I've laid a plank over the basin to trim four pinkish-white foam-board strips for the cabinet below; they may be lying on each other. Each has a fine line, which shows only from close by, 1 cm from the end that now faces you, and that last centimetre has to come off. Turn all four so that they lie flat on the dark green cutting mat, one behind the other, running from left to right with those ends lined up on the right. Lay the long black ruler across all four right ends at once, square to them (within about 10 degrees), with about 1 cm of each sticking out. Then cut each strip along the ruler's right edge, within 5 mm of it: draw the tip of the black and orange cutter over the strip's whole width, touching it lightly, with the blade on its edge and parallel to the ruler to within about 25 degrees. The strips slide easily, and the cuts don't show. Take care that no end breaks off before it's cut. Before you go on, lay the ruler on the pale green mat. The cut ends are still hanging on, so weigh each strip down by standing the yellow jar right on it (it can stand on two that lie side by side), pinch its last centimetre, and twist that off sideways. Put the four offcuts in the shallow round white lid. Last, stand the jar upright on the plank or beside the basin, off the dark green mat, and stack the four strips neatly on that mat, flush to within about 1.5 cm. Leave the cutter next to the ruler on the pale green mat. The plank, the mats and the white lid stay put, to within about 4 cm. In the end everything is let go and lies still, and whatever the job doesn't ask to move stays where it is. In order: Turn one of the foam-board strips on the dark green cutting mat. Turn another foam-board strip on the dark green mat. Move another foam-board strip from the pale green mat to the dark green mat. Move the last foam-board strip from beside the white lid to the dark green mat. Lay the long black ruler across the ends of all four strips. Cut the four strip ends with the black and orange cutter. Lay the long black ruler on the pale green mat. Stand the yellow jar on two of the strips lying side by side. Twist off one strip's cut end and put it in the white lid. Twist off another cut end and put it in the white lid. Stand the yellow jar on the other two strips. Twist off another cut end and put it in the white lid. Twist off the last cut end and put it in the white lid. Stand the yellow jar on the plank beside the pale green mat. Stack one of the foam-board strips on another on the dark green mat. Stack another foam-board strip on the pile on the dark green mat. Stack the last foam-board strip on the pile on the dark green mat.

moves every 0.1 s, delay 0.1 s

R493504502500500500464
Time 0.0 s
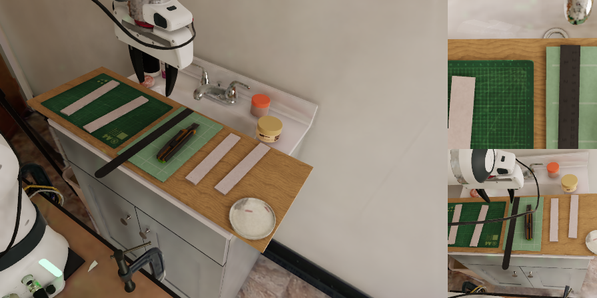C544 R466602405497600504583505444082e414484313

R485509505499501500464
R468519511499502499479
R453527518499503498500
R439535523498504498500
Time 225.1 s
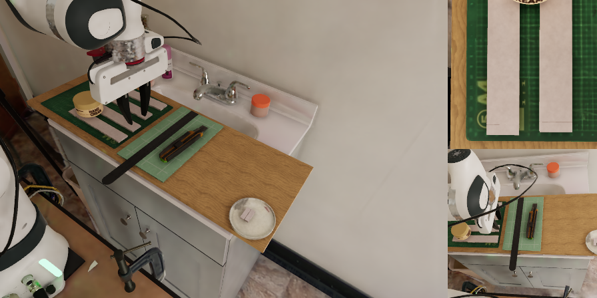C544 R454621397497600500556502583041e409484316

R506507496500499496500
R506505496500500496500
R506504496500500496500
R506504496501500496500
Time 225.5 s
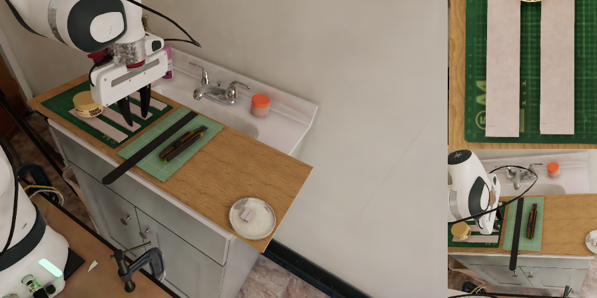C544 R454622397497600499555502583041e410484317

R506504496501500496500
R505504496500500497500
R503503497
R502501499
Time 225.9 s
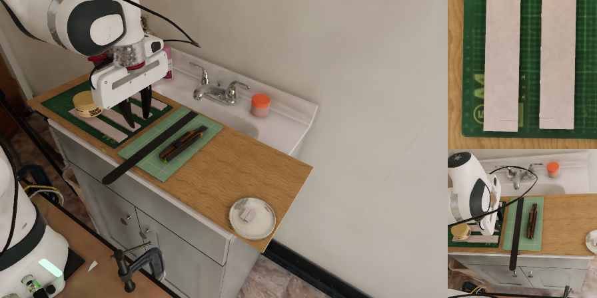C544 R455622396499600500555500584041e410484317

hold
hold
hold
hold
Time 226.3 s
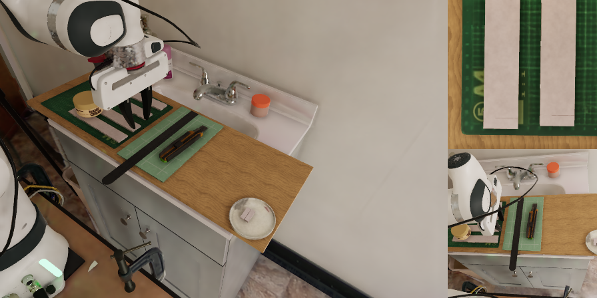C544 R455622396500600500555500583041e411484317

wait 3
R496505504
R492510506
R490515507
R488518507
R489517506
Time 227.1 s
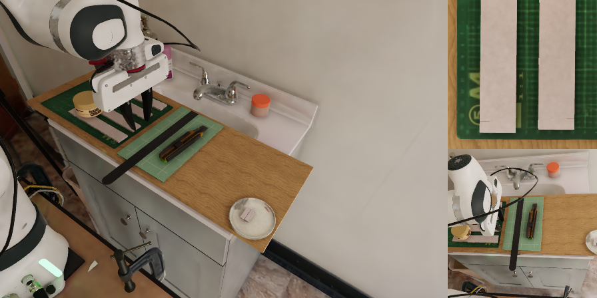C544 R455626397500600500555500583041e413484320

R491515505
R493512504
R495509503
R496506502
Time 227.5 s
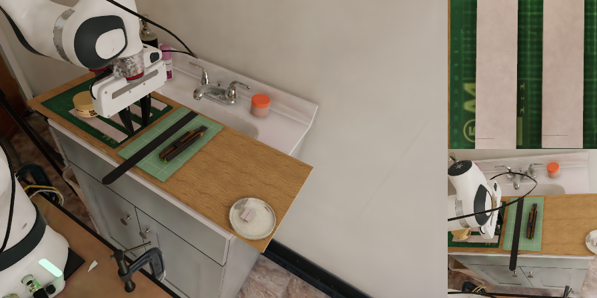C544 R453630398500600500555500583041e416484324

R497504502
R497502502
R497501502
R498500502
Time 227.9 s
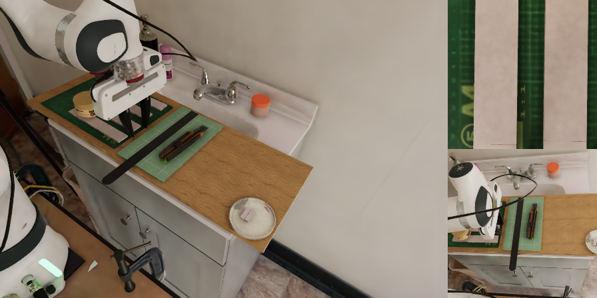C544 R453631398499600500555501583041e417484325

R498500502
R498500502
R498500502
R498500501
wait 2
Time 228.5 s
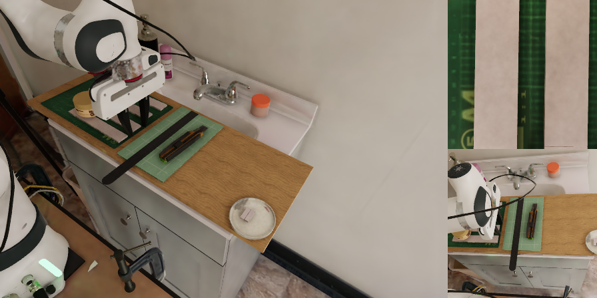C544 R452631398500600500555500584041e417484325

hold
hold
hold
hold
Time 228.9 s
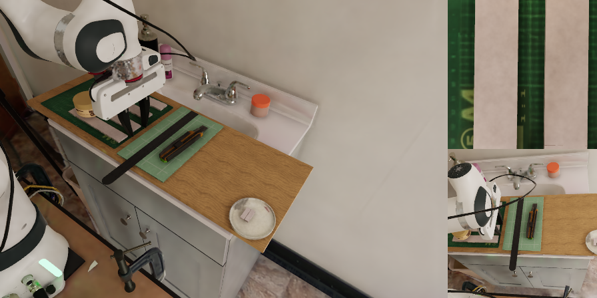C544 R452631398500600500555500583041e417484325

hold
R500499500500500500480
R500499500500500500480
R500499500500500500491
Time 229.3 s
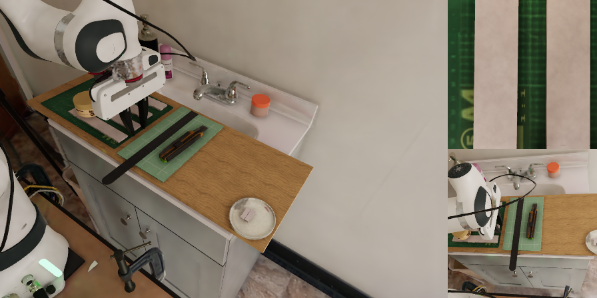C544 R452631398500600500555500583028e417484325

R500499500500500500493
R500499500500500500493
R500499500500500500493
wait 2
R501499501500496500490
R501499501500493500490
R503498501500485500490
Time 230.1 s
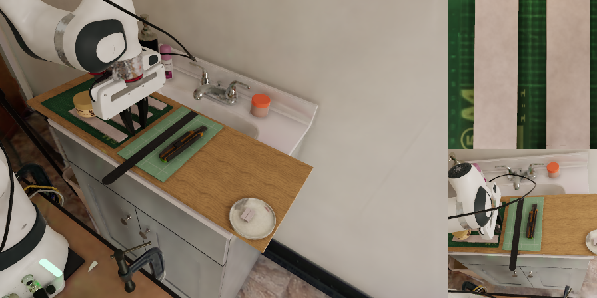C544 R452631398500600500554500584028e417484325

R504498501500479500490
R505498501500475500490
R505498501500473500490
R504498502500472500490
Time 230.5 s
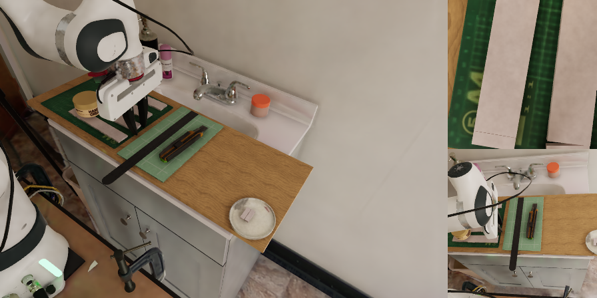C544 R454631398500600499535500593028e417484325

R504498503501472500490
R503498503501472500490
R503498504501472501490
R504498503500472501490
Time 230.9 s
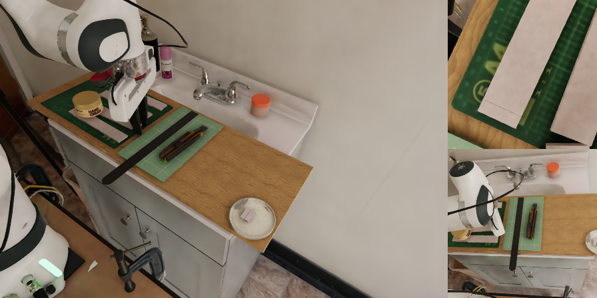C544 R455630399501600500509500600028e418484325

R504497503500473501490
R506494499500481501490
R508490496500489501490
R506491495500494501490
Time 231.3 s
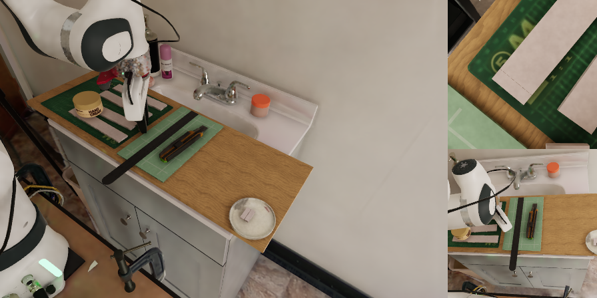C544 R457630399501600500490500599028e418484324

R502492496499496501490
R498492496499497501490
R497493497
R497493496
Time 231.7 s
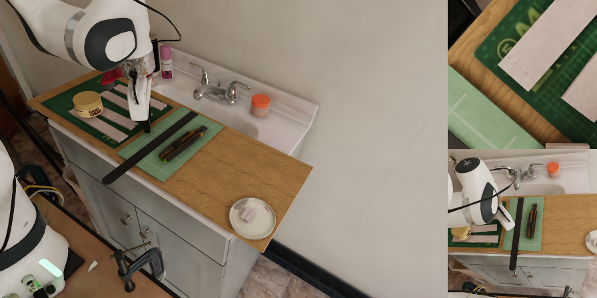C544 R459629399501600500488500599028e419484324

R497493496
R497493497
R498494498
R498496498
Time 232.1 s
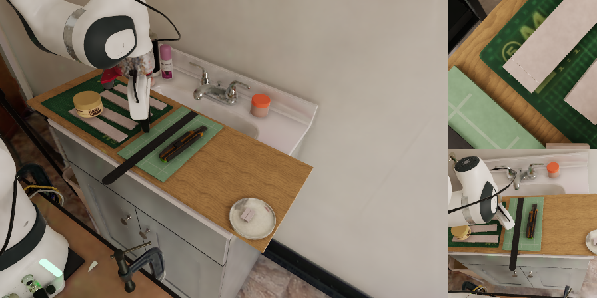C544 R458628399500600499486501599028e418484323

R499499498
R499501498
R499503498
R499503498
